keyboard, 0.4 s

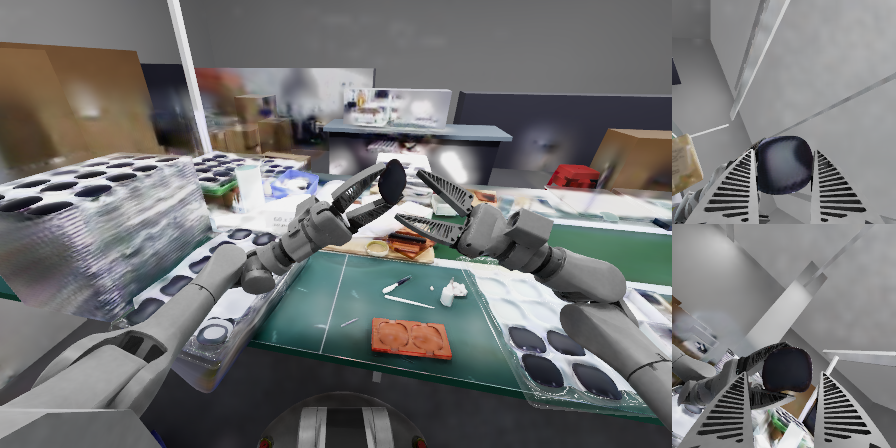R 146 210 470, -88 -34 33, 48 -59 65, 91. L 100 193 489, 81 -58 6, -54 -78 -31, 74. Base. Camera 613, 0 50 87, 100 0 0

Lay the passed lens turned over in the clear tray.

R> a20 r15 w8 L> x12
